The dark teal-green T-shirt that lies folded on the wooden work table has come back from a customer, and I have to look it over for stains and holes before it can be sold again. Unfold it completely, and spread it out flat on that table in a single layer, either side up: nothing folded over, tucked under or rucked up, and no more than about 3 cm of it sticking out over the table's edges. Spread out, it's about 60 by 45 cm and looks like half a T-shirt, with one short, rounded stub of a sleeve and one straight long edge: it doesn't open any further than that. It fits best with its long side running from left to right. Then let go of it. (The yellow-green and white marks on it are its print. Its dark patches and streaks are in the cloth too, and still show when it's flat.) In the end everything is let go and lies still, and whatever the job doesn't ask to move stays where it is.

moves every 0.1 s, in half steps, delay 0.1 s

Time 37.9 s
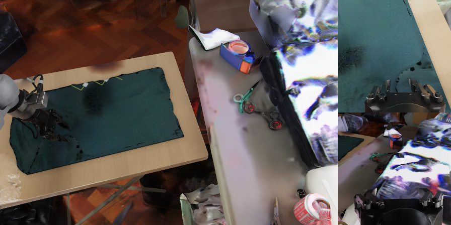C557 R634676335458558570584496554088e631655202 L411730371535594505501505400040e385629281

L502518504
L504518504e513500513
L504514502e511496513
L498512498
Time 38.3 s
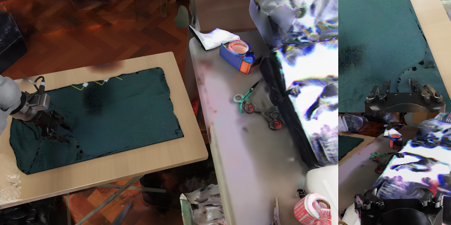C557 R634676335458558570584496554088e631655202 L412732371535593505501505400041e386629282

L498516498
L498514498498500500460
L500514498498500500460
L498514498498500502468
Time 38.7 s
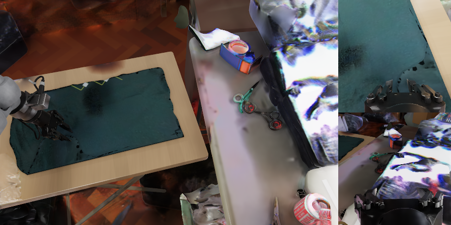C557 R634676335458558570584496554088e631655202 L412732372536593506501505400010e387629283

L500512496498500502488
L499512494498500502491
L499512494498500502491
L499512494498500502491
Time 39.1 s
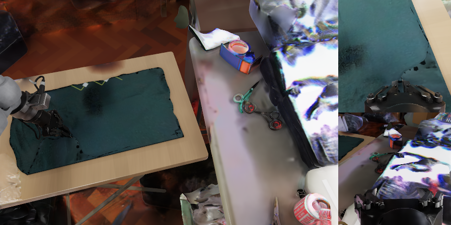C557 R634676335458558570584496554088e631655202 L412732372536593506502505400009e387629283

L499512494
L499510494
L499510494
L499512494
L499512494
L499512494
L499512494
L499512494
L499512494
L499512494
L499512494
L499512494
L499512494
L495494509499502506491
L492476525497502510491
L491456533499500514491
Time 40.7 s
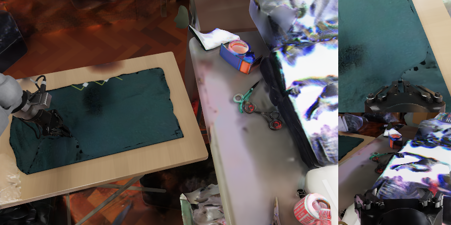C557 R634676335458558570584496554088e631655202 L411731373532595503501503400009e388627284

L492442537501498514491
L496436517504494516491
L502434502504492518491
L513436471508490515491e465428455
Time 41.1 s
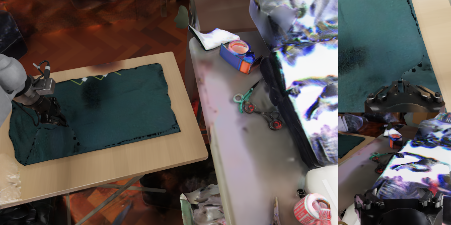C557 R634676335458558570584496554088e631655202 L410717376519598508506506400009e388619283

L517442452511488513491e453430436
L518458438509490509491
L519474446507492507491
L517482454505492506491
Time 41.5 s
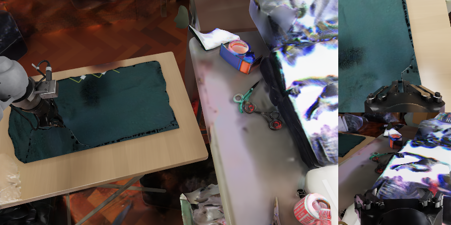C557 R634676335458558570584496554088e631655202 L413709367512598515515513402009e381610273

L513490471502496504491
L512494477504498502491
L510498477504496502491
L508498475502496502491
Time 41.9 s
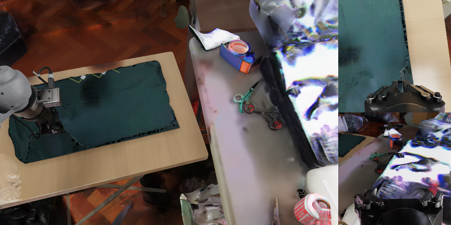C557 R634676335458558570584496554088e631655202 L414708362510598518517516403009e378609268

L508498479502498502491
L506498483502498502491
L506498483502496500491e499484488
L505498485e499480488
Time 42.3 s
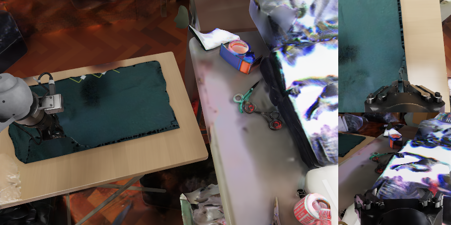C557 R634676335458558570584496554088e631655202 L415708359508598520520518404009e376607264

L502498484502498502491
L501500490
L501502494
hold
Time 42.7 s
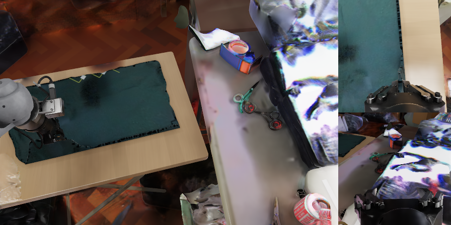C557 R634676335458558570584496554088e631655202 L416707357508597521521519404009e375606262

hold
L505506471510494503491
L512512444521488504491
L520512442514494501491
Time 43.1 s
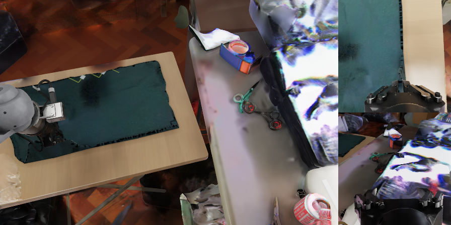C557 R634676335458558570584496554088e631655202 L416708353504596529525527407009e373606258

L523520445518496500491e485484449
L521526446526492501491e499448454
L515534432516492502491
L512538442516494502491
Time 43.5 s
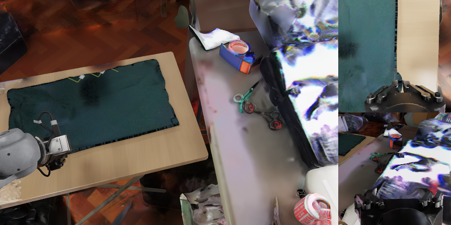C557 R634676335458558570584496554088e631655202 L420713343502590543530541414009e369605247

L511546453524494500491
L513548448516494498491
L512546459514496499491e496512496
L508538475516498498491
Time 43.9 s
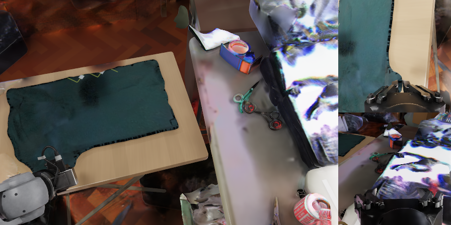C557 R634676335458558570584496554088e631655202 L421719338499581558533555424009e367608243

L507544469510498499491
L504530479508498499491e506496519
L505526485506498499491e513484531
L501522490506500499491
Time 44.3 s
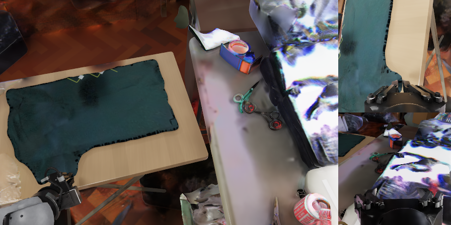C557 R634676335458558570584496554088e631655202 L422725335499576565535561429009e367609246

L503522490504500500491
L501518492504500500491e515486533
L503518492504500500491e520480540
L499518492504500502491
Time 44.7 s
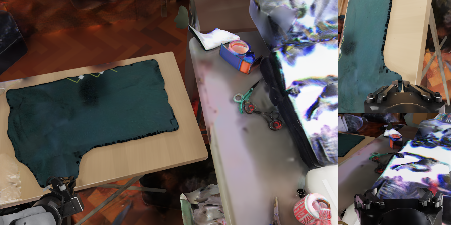C557 R634676335458558570584496554088e631655202 L422729333499573568535564432009e369608250

L501516492504500500491
L501512494e510494519
L500506496e510490517
L500504498
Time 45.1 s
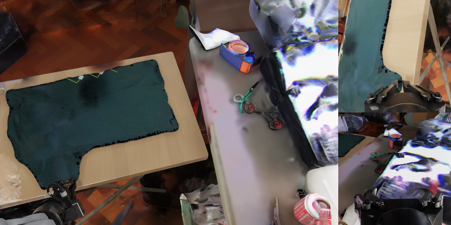C557 R634676335458558570584496554088e631655202 L422730333499572570535565433009e371607254

hold
hold
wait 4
L500500498500500500526
L500500498500500500526
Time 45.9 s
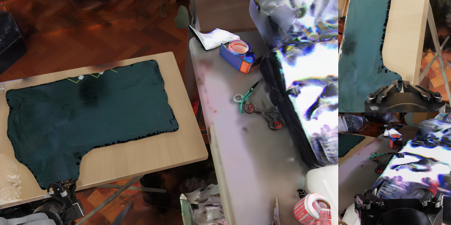C557 R634676335458558570584496554088e631655202 L422731333499572569535565433012e371606255

L500500500500500500522
L500498502500500500507
hold
hold
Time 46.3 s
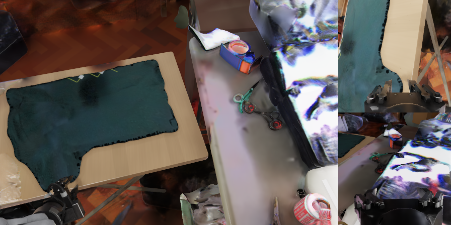C557 R634676335458558570584496554088e631655202 L422731332499573569535565432034e371606255

hold
hold
L499476488500500500508
L498454476500500500508
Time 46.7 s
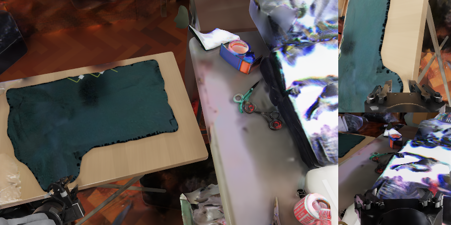C557 R634676335458558570584496554088e631655202 L422729332499573569535565432036e371604252

L485438469502500500512e500438440
L471432469502500500508e514416438
L453428471500498500510
L445424473500498500507
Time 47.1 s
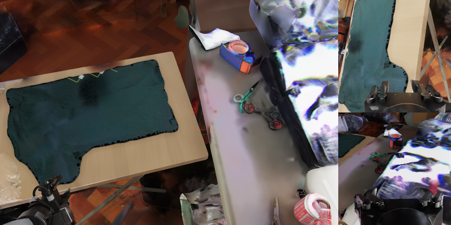C557 R634676335458558570584496554088e631655202 L417717325500573569536564432049e374590240

L441422476502500502510
L439422474502500502507
L460454482
L481482494
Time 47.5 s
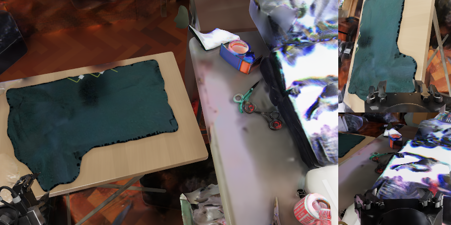C557 R634676335458558570584496554088e631655202 L407703322499572569536565433059e382574227

L502502496
hold
hold
hold
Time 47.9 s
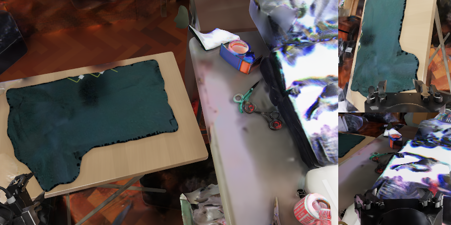C557 R634676335458558570584496554088e631655202 L407703321499572569536565433059e383572226

hold
hold
hold
hold
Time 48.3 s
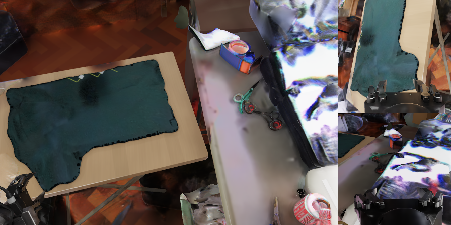C557 R634676335458558570584496554088e631655202 L407703321499572569536565433059e383572226

hold
hold
hold
hold
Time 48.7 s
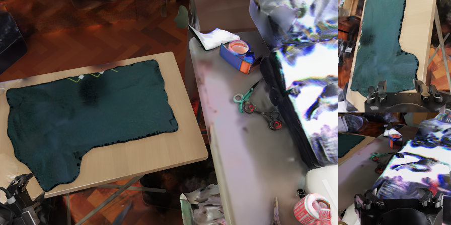C557 R634676335458558570584496554088e631655202 L407703321499572569536565433059e383572226

hold
hold
hold
hold
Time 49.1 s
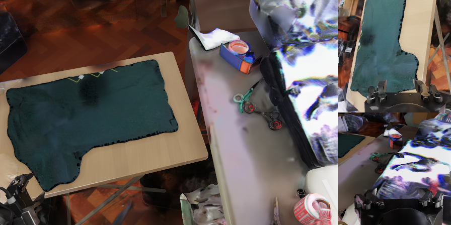C557 R634676335458558570584496554088e631655202 L407703321499572569536565433059e383572226

done
